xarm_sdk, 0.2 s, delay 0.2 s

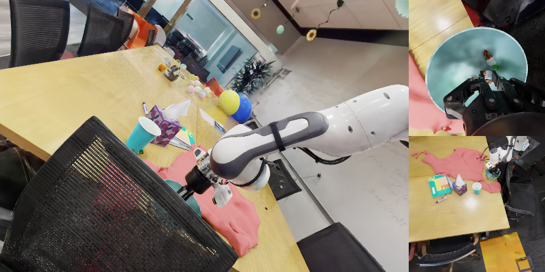R 514 98 27, -6 12 -99, -46 88 13, 25. Camera 178 600 453, 62 -73 -28, -43 -62 66
arm.set_servo_cartesian([514.0, 97.6, 27.0, 172.4, -0.1, -152.3])
arm.set_gripper_position(240)

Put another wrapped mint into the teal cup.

arm.set_servo_cartesian([584.2, 101.8, 149.6, 175.0, 2.9, -156.9])
arm.set_gripper_position(0)
